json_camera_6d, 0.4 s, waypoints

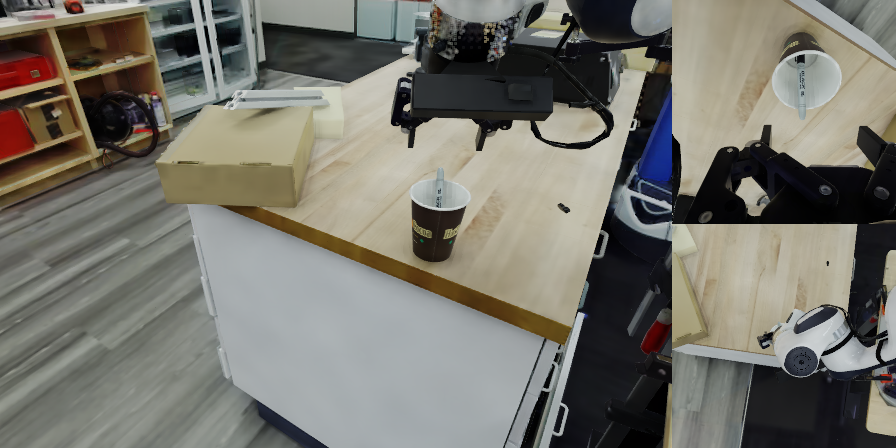R 151 -110 610, 6 53 85, -99 -6 11, 88. Camera 435, -1 -83 -56
{"arm": {"position": [0.151, -0.110, 0.610], "rotation": [-0.105, 0.846, -0.523, -0.993, -0.058, 0.105], "gripper": 0.088}}

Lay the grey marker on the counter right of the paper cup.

{"arm": {"position": [0.150, -0.111, 0.609], "rotation": [-0.104, 0.847, -0.521, -0.993, -0.059, 0.103], "gripper": 0.084}}
